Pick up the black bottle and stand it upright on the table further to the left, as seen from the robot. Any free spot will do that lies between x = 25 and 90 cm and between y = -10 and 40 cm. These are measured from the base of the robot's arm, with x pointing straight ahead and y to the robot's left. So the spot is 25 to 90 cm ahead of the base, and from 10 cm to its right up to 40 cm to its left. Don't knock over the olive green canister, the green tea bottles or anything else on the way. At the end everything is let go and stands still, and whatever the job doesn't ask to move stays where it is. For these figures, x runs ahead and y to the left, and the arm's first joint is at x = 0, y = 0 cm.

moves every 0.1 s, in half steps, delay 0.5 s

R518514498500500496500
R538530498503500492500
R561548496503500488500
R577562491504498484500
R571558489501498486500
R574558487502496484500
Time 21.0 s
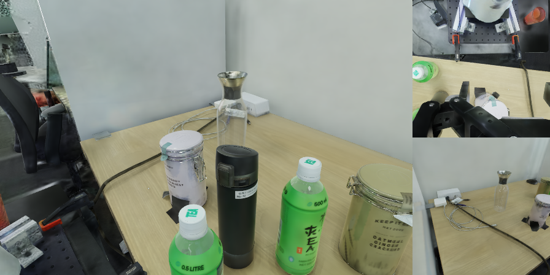C526 R472493332466594493436483575088e392425279

R578558487502496482500
R578558485504496482500
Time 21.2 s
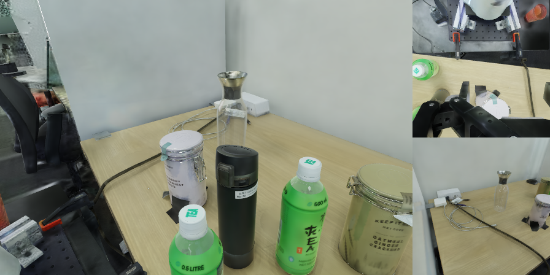C526 R476496333469595494436483575088e393425279

R578562485504498482500
R580566484504498482500
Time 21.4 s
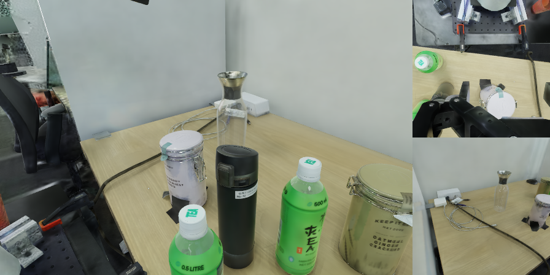C526 R480499332471595495435485575088e394424280

R578562483502498482500
R576566483502496482500
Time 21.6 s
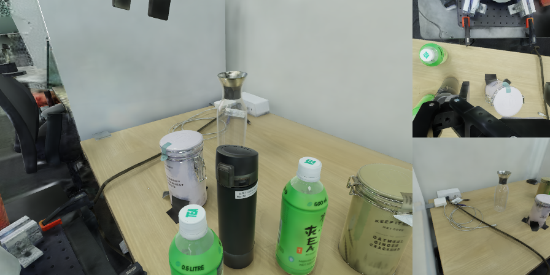C526 R485503332474597495434487574088e396424281

R576570483502496482500
R572568483502496482500
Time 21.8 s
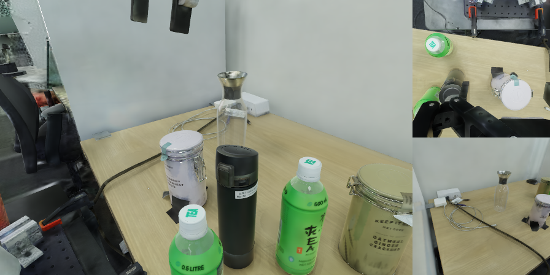C526 R490508332478598496434488574088e398423282

R566572482502496482500
R560570484502496484500
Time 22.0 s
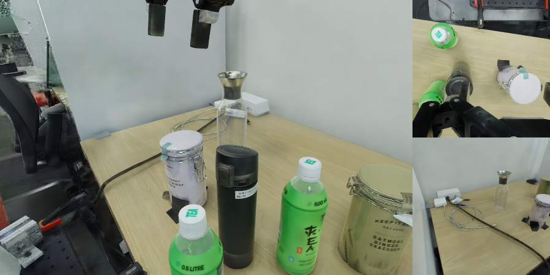C526 R496512332482598497434490574088e400422283

R552566485502498484500
R544556484499498486500
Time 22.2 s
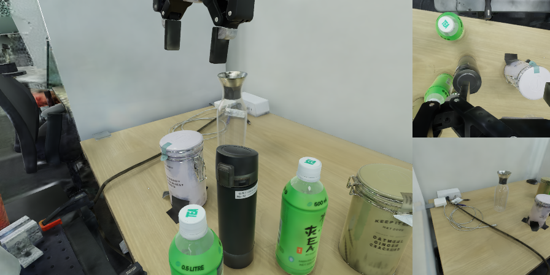C526 R501517332486599498433492574088e403422285

R534548485499498490500
R523540486499496492500
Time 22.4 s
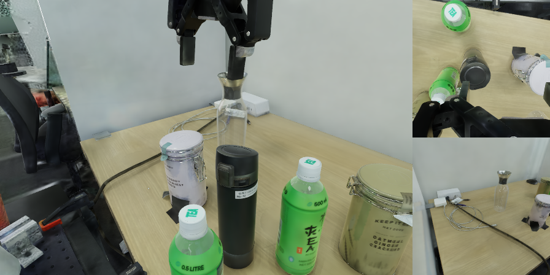C526 R505522331490599499433494574088e405421287

R519534488501496492500
R515528487501496492500
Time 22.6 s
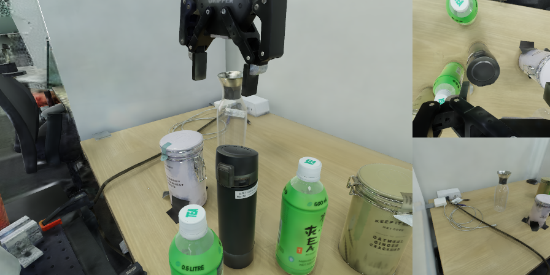C526 R509527331493600500432495574088e408420288

R513524487501498492500
R513522487501498494500
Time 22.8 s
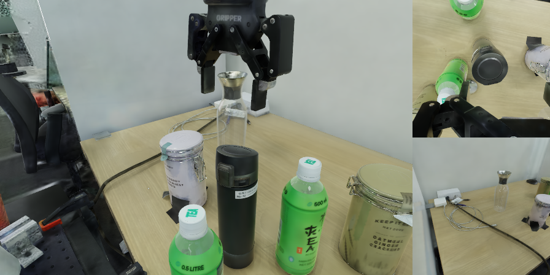C526 R511531331495600500433497574088e410420290

R513520487501498494500
R513522489501496494500
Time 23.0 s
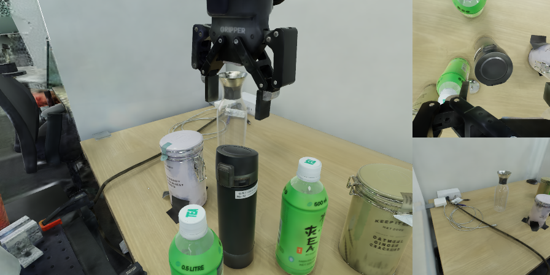C526 R512534331496600500432498573088e412420291

R511516489501496494500
R509510491
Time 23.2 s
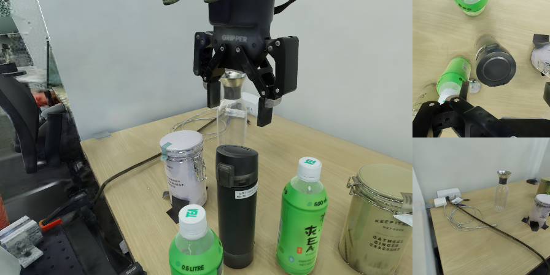C526 R513536331497600500432498573088e412420292

R509506491
R509502491
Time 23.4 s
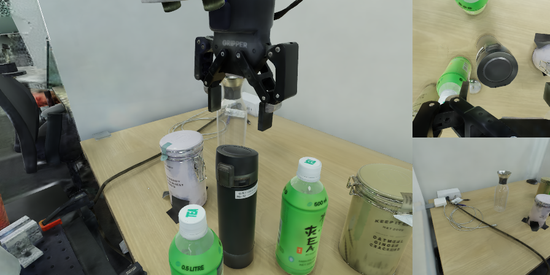C526 R513537330497600500432498574088e413420292

R509502491
R505502490
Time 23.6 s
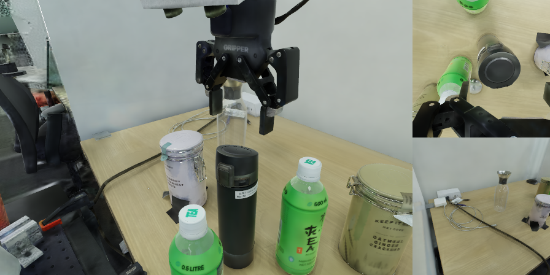C526 R513538330498600500432498573088e413420292

R503502490
R501500494
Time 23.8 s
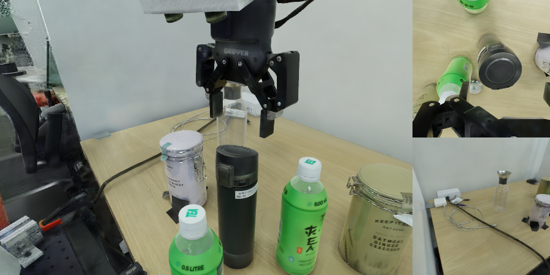C526 R514538330498600500432499573088e414420292

hold
hold
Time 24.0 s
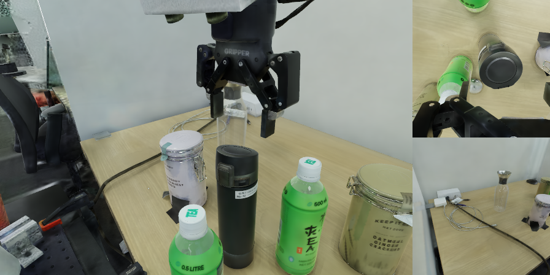C526 R514539330499600500431499573088e414420292

hold
hold
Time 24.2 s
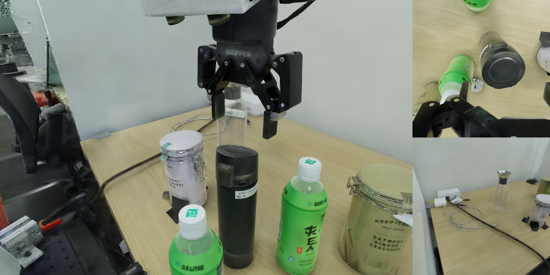C526 R514539329500600500431499572088e414420292

R492518501
R486540501
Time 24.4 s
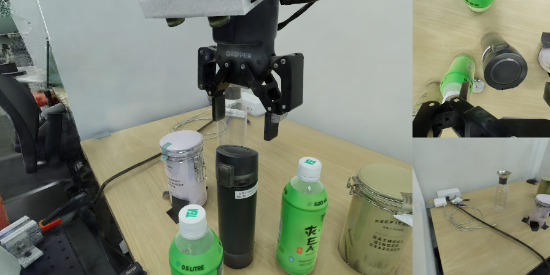C526 R515539329500600500431500572088e414420292

R484568498
R488588499
R494574497
R500564500
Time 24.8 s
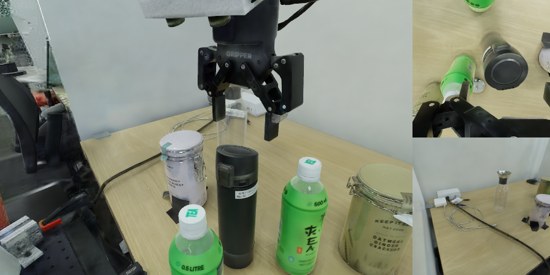C526 R515539329500600500431500572088e414420292

R504556504
R505542507
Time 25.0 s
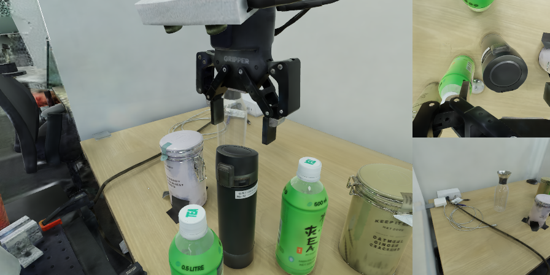C526 R513542329501600501431500572088e414420293

R503534508
R503522510
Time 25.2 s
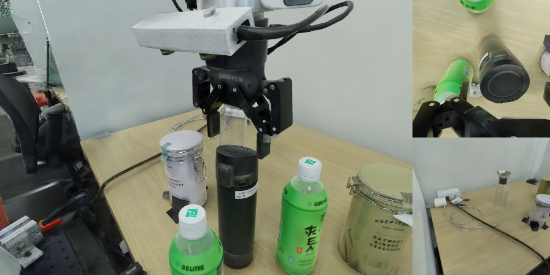C526 R512549328501600500431500572088e416419294

R503514512
R501508512
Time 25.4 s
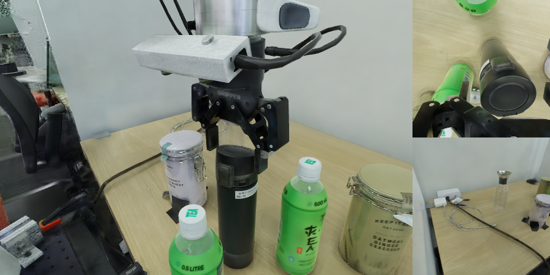C526 R512552328501600499430501572088e419419296

R501506512
R501504512504504502460
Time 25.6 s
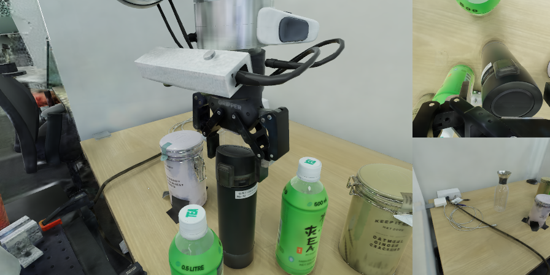C526 R512555327501600499430502572088e421420298

R501504512504504502460
R501504510502502502460
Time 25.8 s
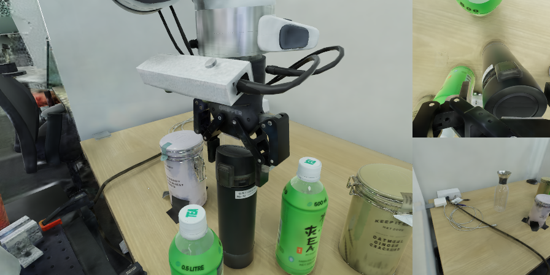C526 R512556327501600499430502572088e422420298

R503504508500500502460
R504502504500500502460
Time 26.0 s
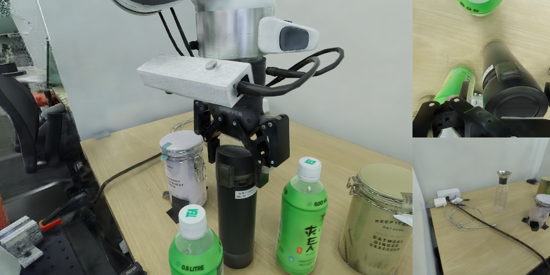C526 R512556327501600499430502572088e422420298

R504502502500500502460
R502502500500500502460
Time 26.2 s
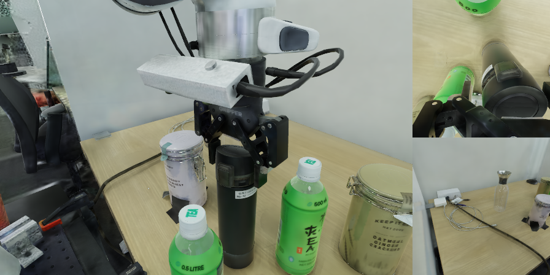C526 R512556328501600500431500572069e422420299

hold
hold
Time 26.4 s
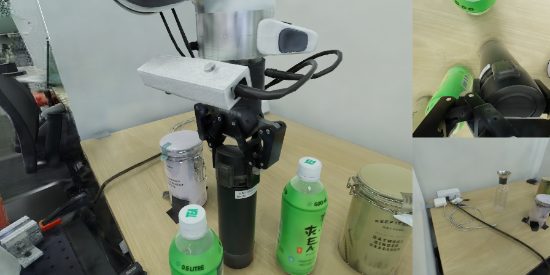C526 R512556329500600500431500572064e422420299

hold
hold
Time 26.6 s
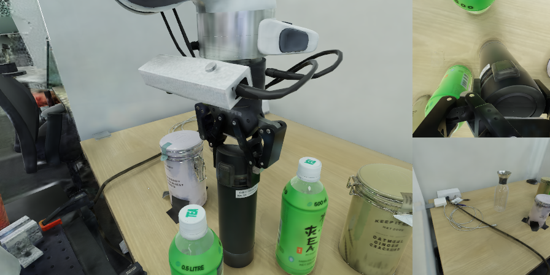C526 R512556329500600501431500573064e423420299

R500484498
R498466498
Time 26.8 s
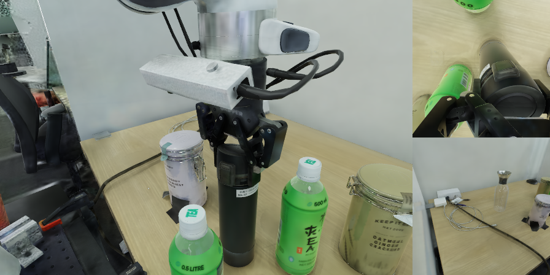C526 R512556329500600501431500573064e423420299

R498434498
R498404498
R498408500
R494426497
R491450493
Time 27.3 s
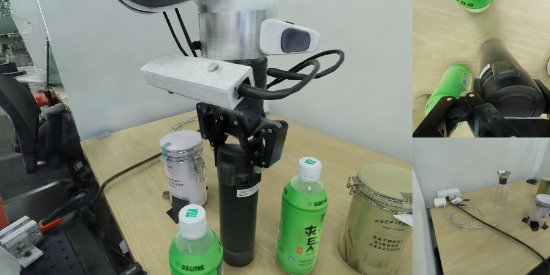C526 R513556329500600501431499573064e423420299

R489466489
R489474487494502497490
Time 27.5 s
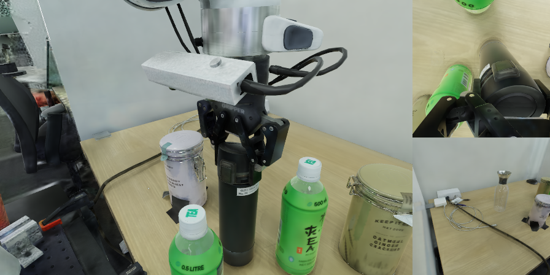C526 R513554329498600501431498573064e422420298

R489474487494502497490
R491476491
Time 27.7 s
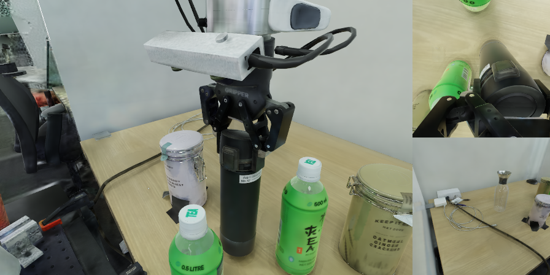C526 R514548330499600502431498572064e420420296

R493480493
R495488493
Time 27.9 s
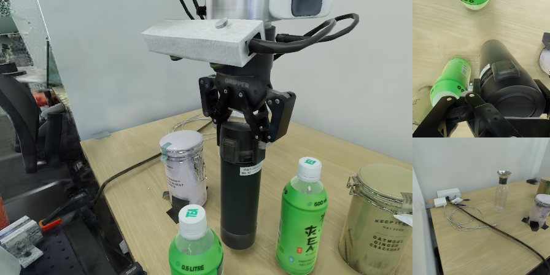C526 R514547330499600502430498572064e418419295

R496498496
R496504498
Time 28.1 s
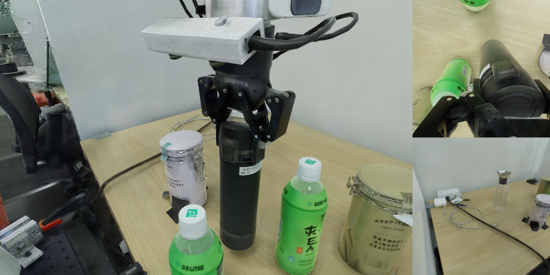C526 R513547330499600500430499572064e418419295

R498508500
R500506502
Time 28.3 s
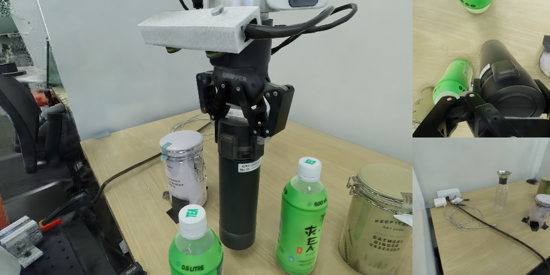C526 R513544329499600500431500572064e416420294

R504504502
R506502503
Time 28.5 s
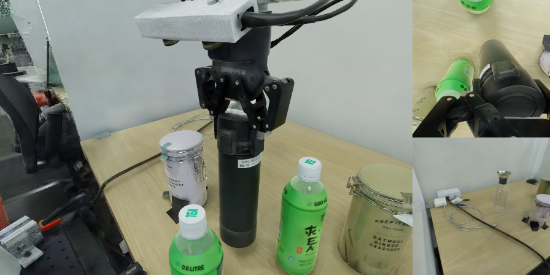C526 R513543329500600500431500573064e414420293

R506502503
R506502501
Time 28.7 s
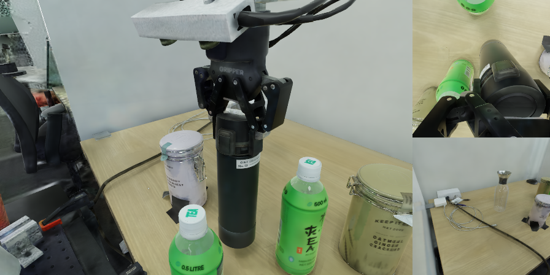C526 R512544329500600500431500573064e414420293

R506502501
R506502501
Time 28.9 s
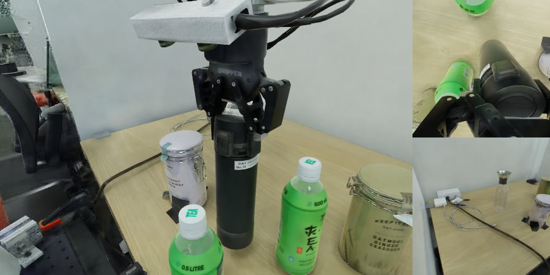C526 R512544329499600500431500573064e414420293

R506502501
R506502501
R506502501
R506502501
R506502501
R504502500
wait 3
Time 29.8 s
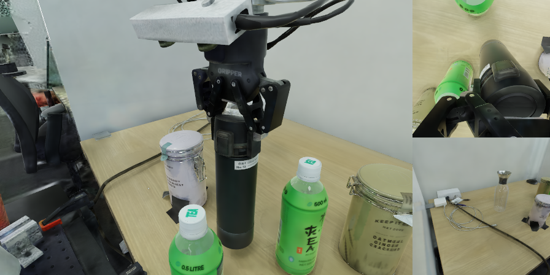C526 R512544329500600500431500573064e414420293

hold
hold
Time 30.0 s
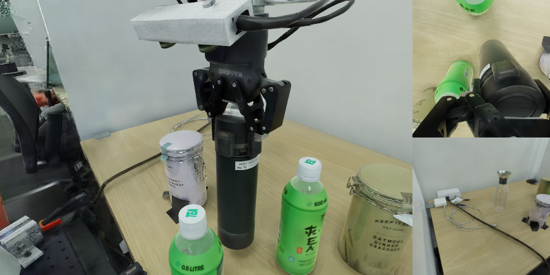C526 R512544329500600500431500573064e415420293

R506500523
R512500545
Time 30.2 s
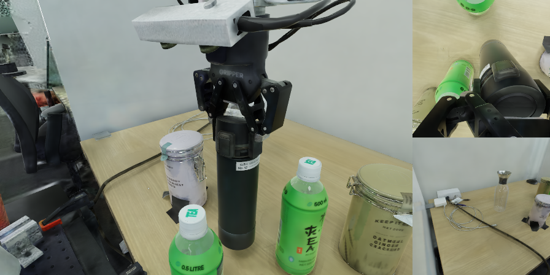C526 R512544329500600500431500573064e415420293

R519500574
R523502597
R523504595
R523506597
R523506597
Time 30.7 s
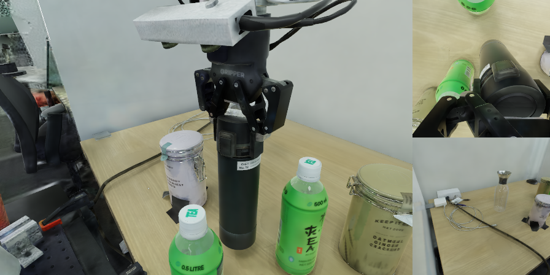C526 R513544330500600499431501572064e416419294

R520506602
R516504606
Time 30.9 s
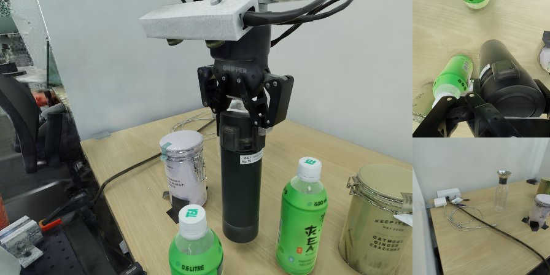C526 R515543335501600499431501572064e418419296

R512504610
R508504609
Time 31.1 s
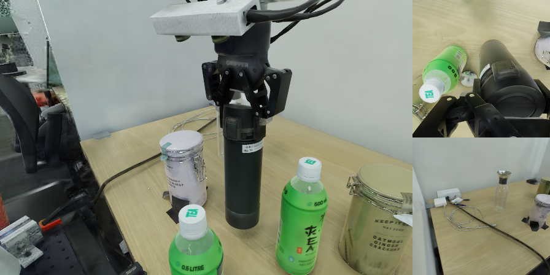C526 R516544342501600499430501572064e421419299

R498506608
R490506606
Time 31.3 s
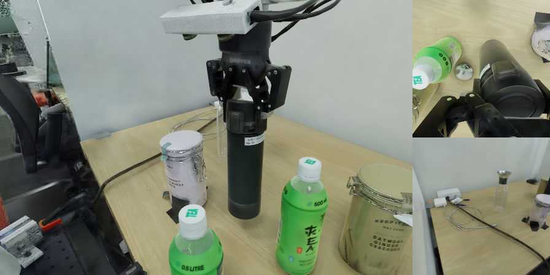C526 R518544350501600499430501572064e424420304

R482508605501502506490
R481522591501502506490
